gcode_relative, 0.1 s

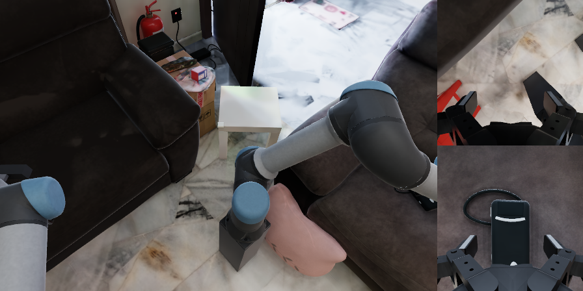R -382 -838 524, 20 -8 -98, -43 -90 -1, 85. L 323 251 761, -1 0 -100, -66 -75 1, 85. Camera -173 40 1434, 43 -38 -82, -67 -75 0

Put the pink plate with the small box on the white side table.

T1 G91 G1 X0.2 Y0.1 Z-0.5 A0.0 B0.0 C0.0 S84.5
